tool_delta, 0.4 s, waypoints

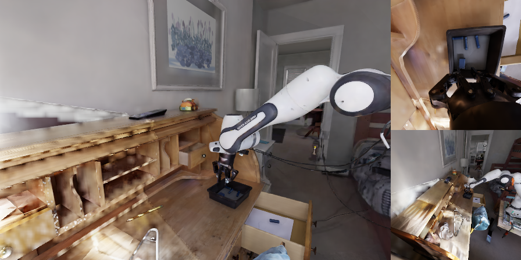R 128 453 862, -11 99 10, 72 15 -67, 39. Camera 543, 0 21 98, 100 1 0

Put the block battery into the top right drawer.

R498498571500501506500
